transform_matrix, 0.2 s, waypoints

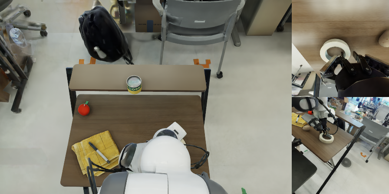R 596 -44 21, 27 0 -96, 0 100 0, 44. Camera 245 2 1034, 51 3 -86, 5 -100 -1
matrix: -0.962 -0.003 0.275 0.596 -0.003 1.000 -0.001 -0.044 -0.275 -0.001 -0.962 0.021; gripper: 0.044

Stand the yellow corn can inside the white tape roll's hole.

matrix: -0.963 -0.001 0.271 0.591 -0.002 1.000 -0.001 -0.044 -0.271 -0.001 -0.963 0.038
